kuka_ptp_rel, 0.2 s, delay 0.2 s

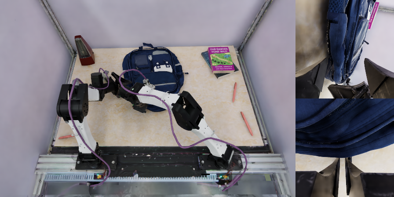R joints 58 139 118 -66 24 84, 285 80 28, 34 -18 -92, -45 -89 0, 9. L joints 0 114 51 26 45 -62, 420 168 61, 56 -71 -43, 28 -33 90, 72. Camera -151 17 956, 48 3 -88, 0 -100 -3

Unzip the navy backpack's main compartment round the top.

R: PTP_REL {A1 0.00, A2 -0.04, A3 -0.08, A4 0.03, A5 0.00, A6 0.00}
R: GRIP(0.3)
L: PTP_REL {A1 -0.86, A2 0.33, A3 0.14, A4 0.65, A5 -0.64, A6 -0.68}
L: GRIP(72.3)
